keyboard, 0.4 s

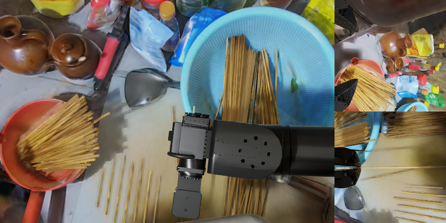R 50 962 192, 2 97 24, -99 0 12, 3. L -405 883 161, 38 60 70, 88 -1 -47, 92. Camera 1093, 0 97 24, 100 0 0

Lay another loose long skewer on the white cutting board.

R> a27 f18 s32 q5 x3
